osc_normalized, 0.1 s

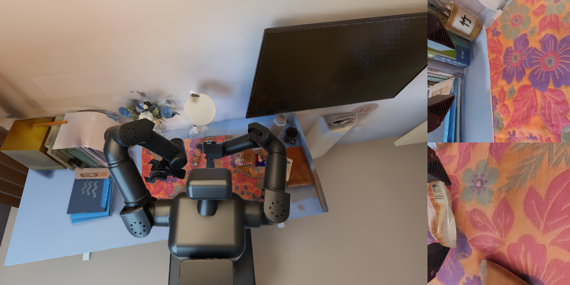R 513 25 23, 60 4 -80, -7 100 0, 83. L 269 327 178, 31 63 -71, -95 22 -23, 67. Camera -154 -27 1282, 47 1 -88, 0 -100 -1

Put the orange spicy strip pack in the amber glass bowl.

[-0.006, -0.044, 0.077, 0.000, 0.000, 0.000, -0.49, 0.000, 0.000, 0.000, 0.000, 0.000, 0.000, -0.27]
